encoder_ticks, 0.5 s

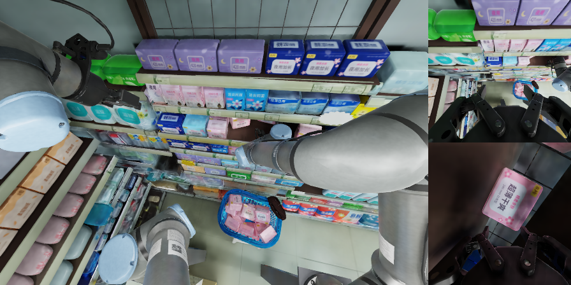R joints -54 -128 -106 -135 -50 67, 727 -160 65, 99 -9 -12, 15 46 87, 77. L joints -46 -54 -111 -84 71 40, 375 360 427, 47 -1 -88, -1 -100 0, 88. Camera 73 -4 764, 52 19 -83, 20 -98 -10
1429,590,841,510,1482,2811,77,1525,1435,786,1090,2850,2501,88

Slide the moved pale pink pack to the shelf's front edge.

1420,594,836,514,1473,2808,77,1525,1435,786,1090,2850,2501,88
